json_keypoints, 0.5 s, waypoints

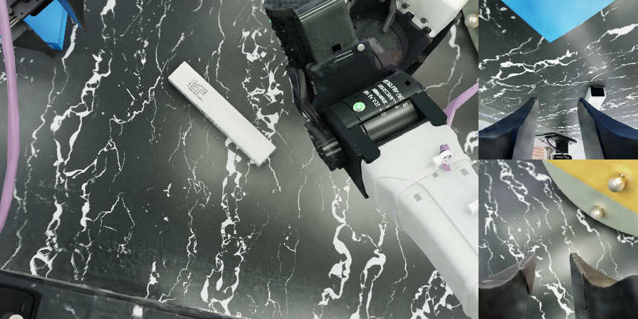R 409 -122 136, 80 -42 -43, -46 -89 0, 37. L 330 238 85, -10 -10 -99, 84 -55 -3, 40. Camera 143 -9 767, 13 3 -99, 22 -98 0
{"right": {"points": [312.9, -72.1, 188.1, 422.0, -96.8, 136.2, 395.7, -147.3, 136.3]}, "left": {"points": [341.8, 249.9, 203.4, 355.3, 221.2, 83.8, 304.8, 254.1, 85.4]}}

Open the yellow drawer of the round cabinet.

{"right": {"points": [334.3, -78.6, 182.6, 437.4, -128.6, 137.4, 402.1, -171.5, 138.4]}, "left": {"points": [343.2, 250.1, 201.0, 357.3, 220.5, 81.4, 305.0, 254.6, 83.2]}}
